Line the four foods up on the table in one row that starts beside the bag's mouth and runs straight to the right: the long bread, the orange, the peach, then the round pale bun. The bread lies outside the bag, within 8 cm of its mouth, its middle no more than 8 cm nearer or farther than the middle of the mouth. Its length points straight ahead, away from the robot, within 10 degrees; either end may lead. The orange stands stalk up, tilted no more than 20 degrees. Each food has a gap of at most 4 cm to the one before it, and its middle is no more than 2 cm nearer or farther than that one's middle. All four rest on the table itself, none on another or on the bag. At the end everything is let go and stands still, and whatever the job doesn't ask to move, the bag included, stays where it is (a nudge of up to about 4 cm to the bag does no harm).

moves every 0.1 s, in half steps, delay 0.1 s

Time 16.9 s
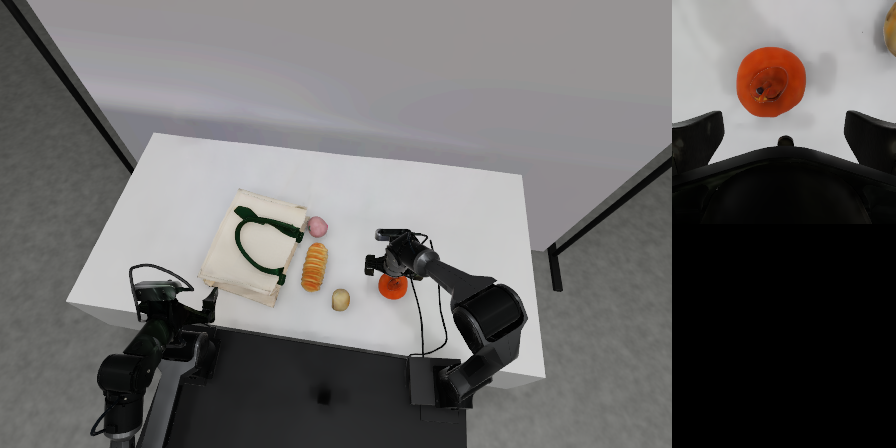C561 R540739350505599516401503511099 L421699324514553584401501516099

R512512498497502505500
R510512498
R510512498
R510516498
R508514499
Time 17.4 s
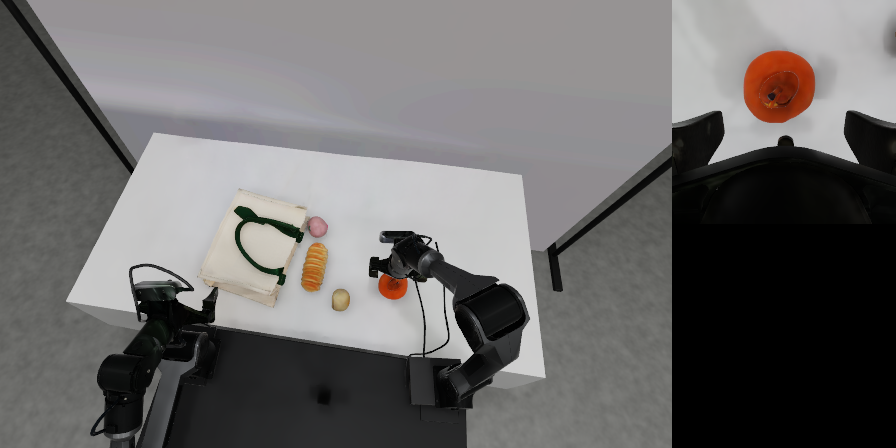C561 R542742350504599515401502511099 L421699324514553584401501516099

R504510501
R500506502
R500506500
R500506500
R500506500
R500506500
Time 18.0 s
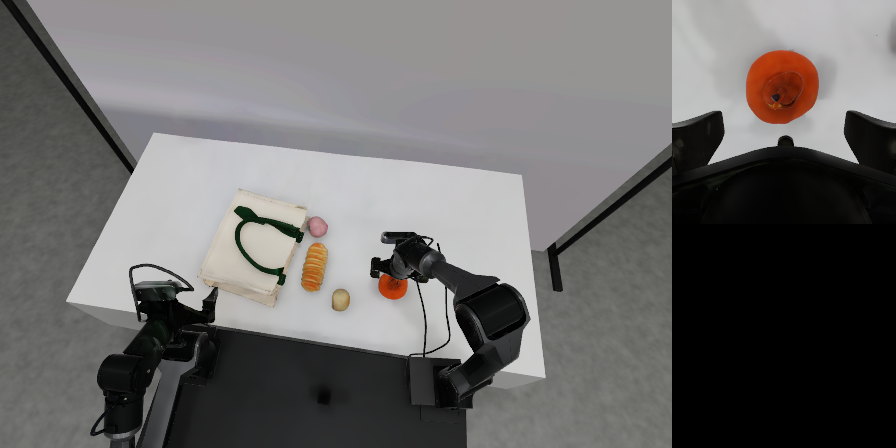C561 R543742350503599515401502511099 L421699324514553584401501516099

hold
hold
hold
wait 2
R502524502
R505550503
